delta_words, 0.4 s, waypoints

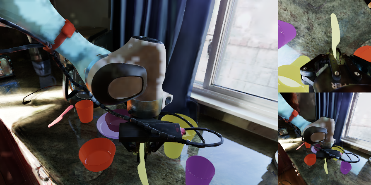R 13 413 365, -2 100 -2, -100 -2 -2, 16. Camera 481, 1 47 88, 100 -1 0

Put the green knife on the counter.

R down 31 away 1 tipaway 1 cw 10 tipright 1 close 16
